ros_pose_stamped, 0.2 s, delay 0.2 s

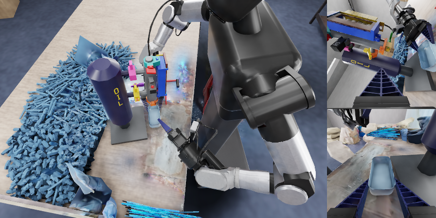R 305 -59 45, -6 95 -32, 100 6 1, 62. L 274 94 202, 58 -80 15, -11 -26 -96, 0. Camera 278 469 887, -3 -53 -85, -100 5 0
right_pose: {position: {x: 0.3048, y: -0.0594, z: 0.0451}, orientation: {x: -0.555, y: -0.594, z: -0.401, w: 0.423}}
right_gripper: {position: 0.0625}
left_pose: {position: {x: 0.2738, y: 0.0945, z: 0.2021}, orientation: {x: -0.276, y: 0.592, z: -0.742, w: 0.147}}
left_gripper: {position: 0.0000}

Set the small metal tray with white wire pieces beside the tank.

right_pose: {position: {x: 0.3049, y: -0.0545, z: 0.0358}, orientation: {x: -0.542, y: -0.605, z: -0.392, w: 0.432}}
right_gripper: {position: 0.0212}
